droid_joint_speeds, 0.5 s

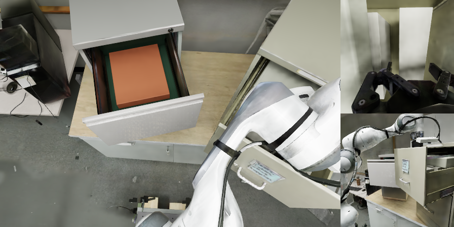R joints 2 4 -47 -67 2 72 -102, 386 -361 625, 2 -4 -100, -85 53 -3, 88. Camera 196 -58 1299, 36 3 -93, 6 -100 -1

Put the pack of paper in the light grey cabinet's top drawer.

[0.03, -0.06, 0.02, -0.14, -0.05, 0.07, 0.04, 0.00]
